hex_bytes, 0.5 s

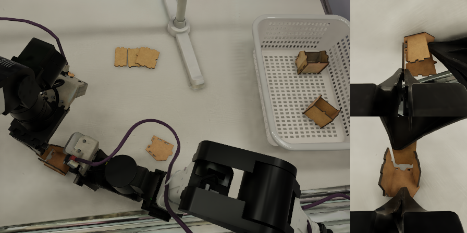R -175 699 158, -91 23 35, 36 0 93, 0. L -223 650 180, 0 100 0, 90 0 -43, 2. Camera 719, 8 93 37, 100 -9 0

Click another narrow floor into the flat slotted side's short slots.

77C7FB7EF800792800FFF7F5806809800800800FFF
